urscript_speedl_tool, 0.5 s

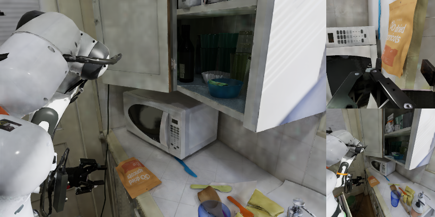R -246 540 689, 85 28 44, -25 96 -11, 64. Camera 605, -1 36 93, 100 2 0

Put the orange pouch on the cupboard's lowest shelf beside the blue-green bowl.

speedl(in_tool([-0.001, 0.000, 0.001, 0.00, 0.00, 0.00]), a=5)
rq_move(72)
